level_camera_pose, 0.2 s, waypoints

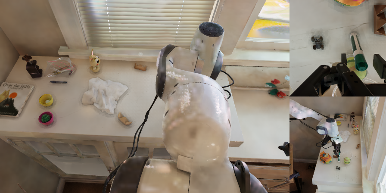R 202 669 529, 5 98 20, -97 1 22, 47. Camera 775, 0 82 57, 100 0 0
R551667382505598520403501522047

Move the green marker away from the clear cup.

R551667382505598520402500521007
